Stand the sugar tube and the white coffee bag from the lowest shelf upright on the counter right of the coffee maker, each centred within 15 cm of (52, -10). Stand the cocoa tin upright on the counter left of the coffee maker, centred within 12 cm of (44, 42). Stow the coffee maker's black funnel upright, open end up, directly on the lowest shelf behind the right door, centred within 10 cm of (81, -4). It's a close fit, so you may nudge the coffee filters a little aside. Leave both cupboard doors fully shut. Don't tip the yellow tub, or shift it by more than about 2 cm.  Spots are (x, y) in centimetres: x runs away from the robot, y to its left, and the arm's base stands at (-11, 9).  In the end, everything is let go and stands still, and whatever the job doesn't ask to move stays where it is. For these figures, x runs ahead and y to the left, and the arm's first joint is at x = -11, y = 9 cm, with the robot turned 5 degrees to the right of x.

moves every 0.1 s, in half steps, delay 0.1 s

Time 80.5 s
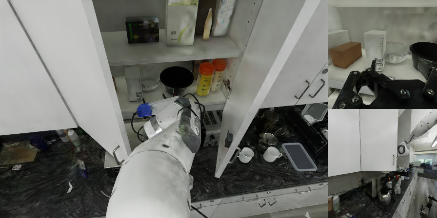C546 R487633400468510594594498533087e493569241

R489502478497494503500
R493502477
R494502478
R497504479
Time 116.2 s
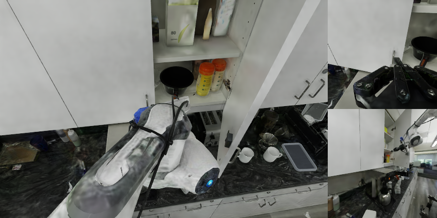C546 R491616365463528588592501539000e460567209

R546498410506498500500
R551496403507498502500
R541496416507498499500
R541496416507498499500
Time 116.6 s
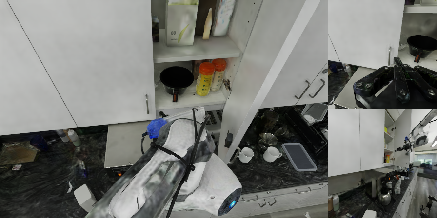C546 R499615355461526588592502540000e459567204

R541496414507496499500
R550494406507496499500
R544496419509498498500
R548496421509498498500
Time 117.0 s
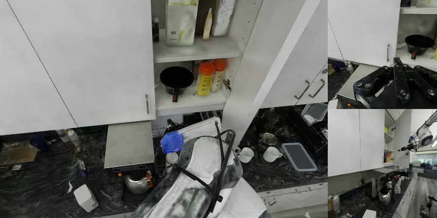C546 R506614346459524588591502542000e458568200

R551496421509498498500
R558496415507496499500
R549494428507498499500
R554494431507498499500
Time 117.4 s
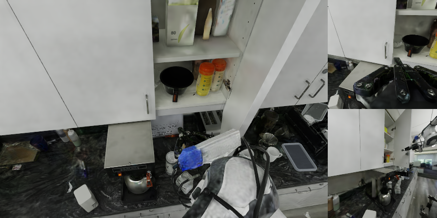C546 R516613335457521588590502543000e459568199

R558496436507496499500
R568496435507496499500
R559498449507496499500
R567496458507496499500
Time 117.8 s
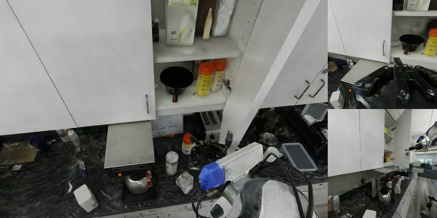C546 R523613328456520588590502544000e460568199

R572494464507494499500
R585492463507492499500
R572492469507494499500
R580494476507494499500
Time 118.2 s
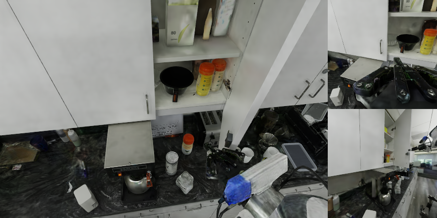C546 R533612323455519587589502546000e466566202

R581494480506492498500
R591492479506492498500
R576492484506492498500
R580492486504492499500
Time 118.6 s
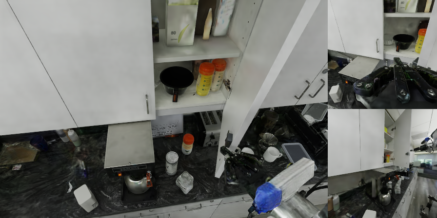C546 R544612320453518587588502547000e476564207

R583494489504492499500
R594492489505492496500
R576490490505492496500
R581492493505492496500
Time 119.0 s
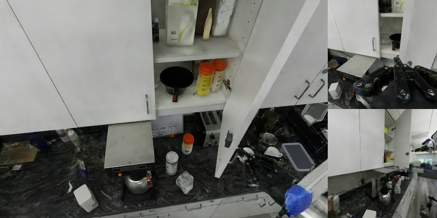C546 R556613319451518586587502549000e486563213

R585490494506490498500
R594488495506490498500
R577490494505490496500
R549492523505486496500
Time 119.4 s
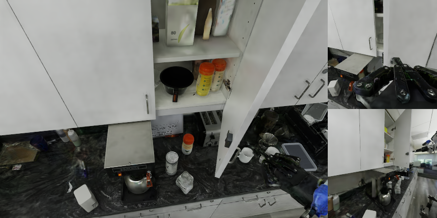C546 R568613319449517584586502551000e497565218

R519490552505482496500
R504486571505480496500
R483484584505480496500
R470482587504482499500
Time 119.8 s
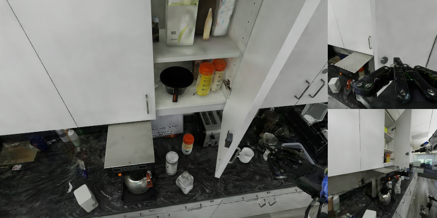C546 R571614326443518580582502557000e506567224

R471480568506486500500
R471478546504488502500
R472476529504490502500
R470474518504490502500
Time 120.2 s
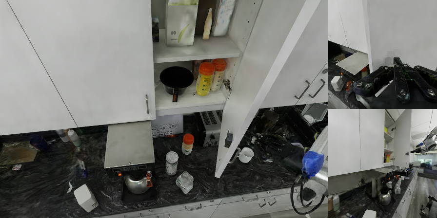C546 R566615337436519575576501565000e509569229

R465474512504488502500
R461474507504488502500
R458478507503486503500
R447480512503490503500
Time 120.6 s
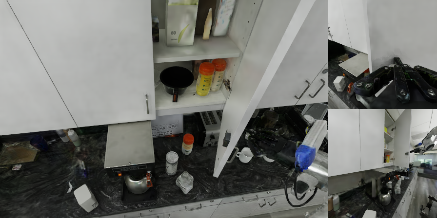C546 R561614339432518572573500569000e510570230

R439482519503496500500
R425482526503506500500
R414482532503514500500
R407480533503520500500
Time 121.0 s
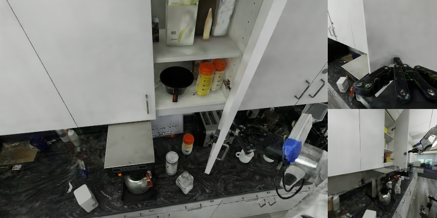C546 R553614344430517569570501571000e508569231

R403478534503524500500
R404478536503526500500
R405480538501528502500
R432484519501524502500
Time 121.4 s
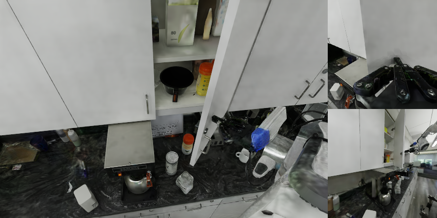C546 R541613352435517574575500566000e499566227

R438486523501524502500
R440486529501524502500
R435488541503526503500
R447490528501522502500
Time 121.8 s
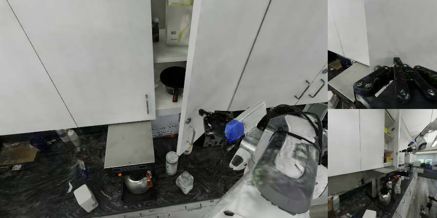C546 R531613359441517579580499560000e491564224

R448490532501522502500
R452490536501524502500
R447488549501526502500
R458492531500520503500e473496476
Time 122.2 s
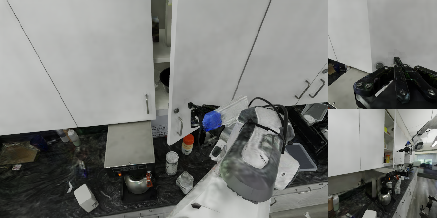C546 R523613367447517583585499553000e487564223

R458492537500520500500e480498483
R465492542501522502500
R464490556501524502500
R473488539501520502500
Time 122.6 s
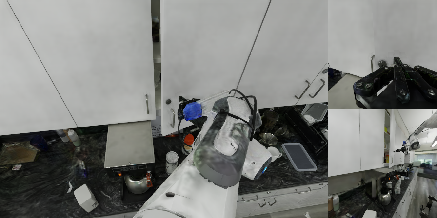C546 R515613376454518587588500547000e485564223

R477488549503518500500
R483490563503520500500
R485492571504522499500
R483496587503522497500
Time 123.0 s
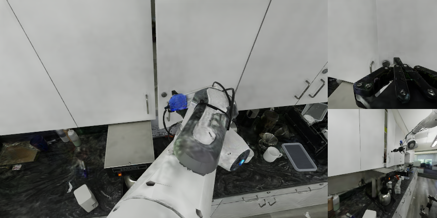C546 R509612383460517590592501540000e484564225

R484498588503520497500
R492496576503518497500
R501496568503516497500
R507496560503516497500
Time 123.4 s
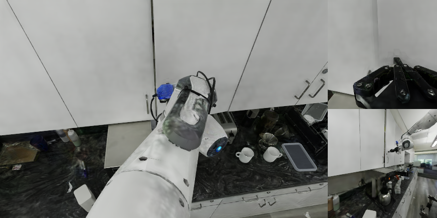C546 R504612394467517593594501534000e486565232

R508494552503514497500
R507494544503514497500
R507494536503512497500
R508492527503512497500
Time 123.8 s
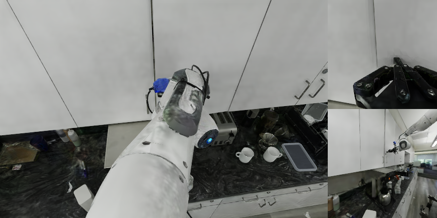C546 R503613402470517594595501530000e488567238

R508492525502510496500
R508492522502510496500
R507492520502510496500
R507494520500510497500
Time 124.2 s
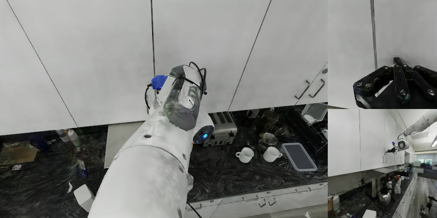C546 R502612406472517595596501528000e489568241

R508494515502510499500
R508494509502508499500
R508494509503506497500
R508494509503506497500
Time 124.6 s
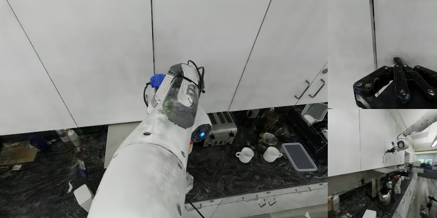C546 R502612407474517595596501526000e489568242

R508494509503506497500
R508494509502506499500
R508494509502506499500
R508494509502506499500
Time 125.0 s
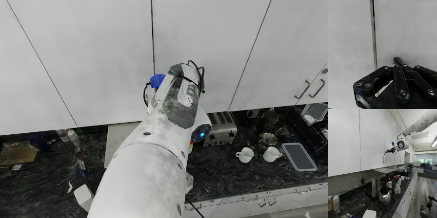C546 R502612407474517595596501526000e489568241

R508494509502506499500
R508494509502506499500
R508494509502506499500
R508494509502506499500
R508494509502506499500
R508494509502506499500
R512488489502506499500
R513484470502506499500
R517470443502506499540
R521458418502506499540
R521454402502506499540
R517454398500504500540
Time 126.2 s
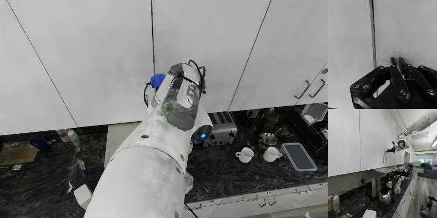C546 R504610404475517595597500525017e488567239

R511460403500502500540
R509470413500500500540
R507478422500500500540
R506484434498500501537
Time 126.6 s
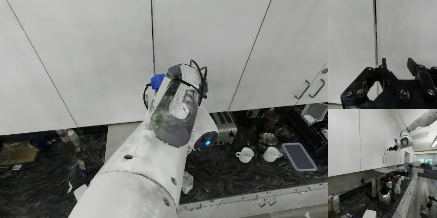C546 R505604395477516596597499524055e484565230

R507488444498500501528
R506488449500500503519
R508488451500500503510
R508488451
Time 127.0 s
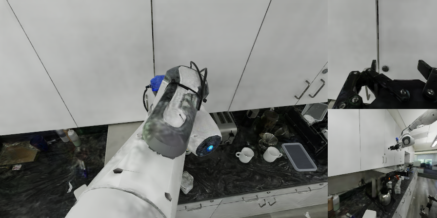C546 R505602391476517596597499524087e482564226

R508488451
R506488455
R506492461
R505494466
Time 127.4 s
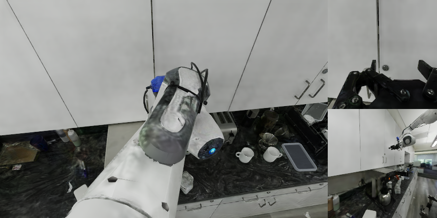C546 R506601388476517596597500524088e481564223

R505496469
R506496471
R506496471
R506496473
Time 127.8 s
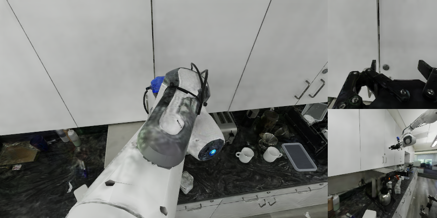C546 R506601387476517596597500524088e481564222

R503496479
R499498487
R499500496
hold
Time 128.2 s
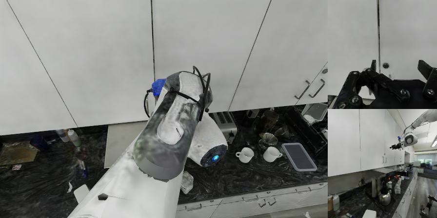C546 R506600384476517596597500524088e479564219

R501502507
R501502507
R501502507
R501502507
R501502507
R501502507
R501500507
R501498507
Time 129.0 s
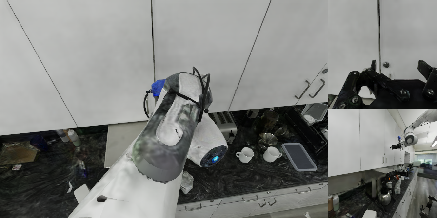C546 R506601383476517596597501524088e479564219

R501496507
R501496504
R501496504
hold
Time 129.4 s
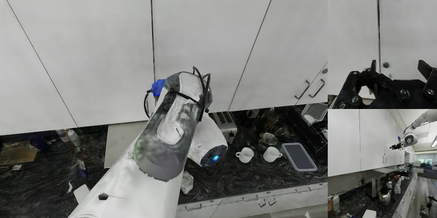C546 R506601384476517596597501524088e479564220

hold
hold
hold
hold
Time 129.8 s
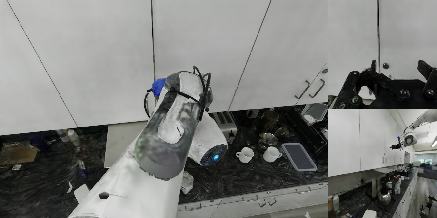C546 R506600384476517596597501524088e479564220

hold
hold
hold
hold
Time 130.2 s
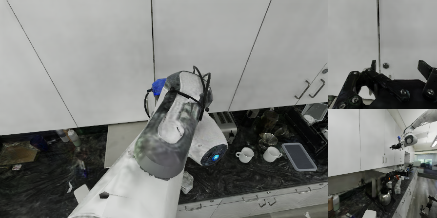C546 R506600384476517596597501524088e479564220

hold
hold
hold
hold
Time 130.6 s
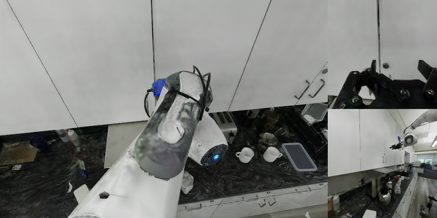C546 R506600384476517596597501524088e479564220

hold
hold
hold
hold
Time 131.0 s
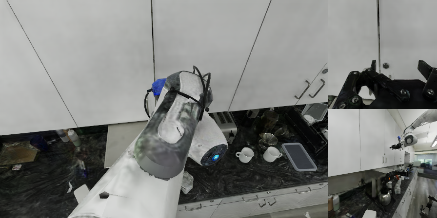C546 R506600384476517596597501524088e479564220

done
